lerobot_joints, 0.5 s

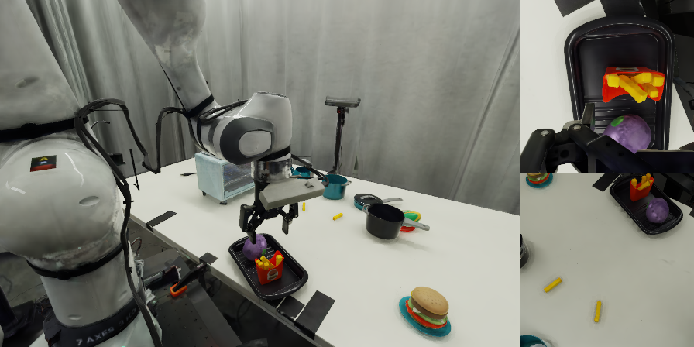R joints -2 -11 2 -165 2 154 -79, 350 -3 140, 0 0 -100, -97 23 0, 88. Camera 25 -382 513, 57 73 -37, 78 -62 -1
{"j1.pos": -2.3, "j2.pos": -11.2, "j3.pos": 2.0, "j4.pos": -164.9, "j5.pos": 2.2, "j6.pos": 154.2, "j7.pos": -79.1, "grip.pos": 100}

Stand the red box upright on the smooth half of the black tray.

{"j1.pos": -2.4, "j2.pos": -26.9, "j3.pos": 1.9, "j4.pos": -166.1, "j5.pos": 2.2, "j6.pos": 139.7, "j7.pos": -79.0, "grip.pos": 100}
